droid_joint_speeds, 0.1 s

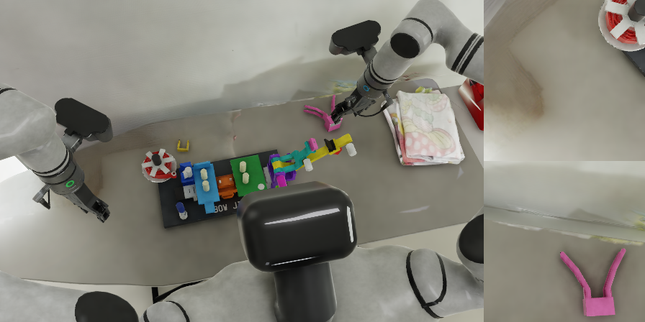R joints 57 61 -130 -82 85 75 28, 422 -257 93, 22 4 -97, 20 -98 0, 46. L joints -54 -37 135 104 74 78 -181, 279 304 133, 0 0 -100, -64 -77 0, 33. Camera -61 85 870, 47 -9 -88, -20 -98 0

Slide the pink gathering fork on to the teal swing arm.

[0.02, 0.18, -0.07, 0.24, -0.08, -0.09, -0.10, 0.24, 0.00, 0.00, 0.00, 0.00, 0.00, 0.00, 0.00, 0.46]
